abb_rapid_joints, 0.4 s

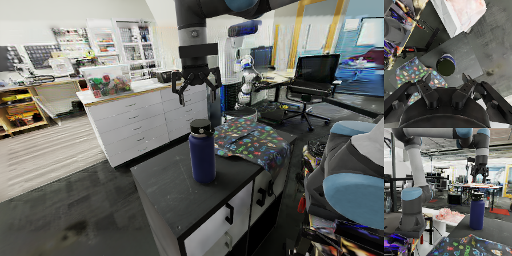R joints -189 -103 110 -97 -90 -136, 410 69 304, 0 0 -100, 80 60 0, 85. Camera 185 485 448, 47 -77 -44, -87 -48 -9
MoveAbsJ [-189.2,-102.8,110.1,-97.0,-90.0,-136.1], vmax, fine, tool0;
g_MoveTo 84.9;

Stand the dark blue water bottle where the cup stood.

MoveAbsJ [-189.2,-102.9,109.2,-96.3,-90.1,-136.2], vmax, fine, tool0;
g_MoveTo 85.0;
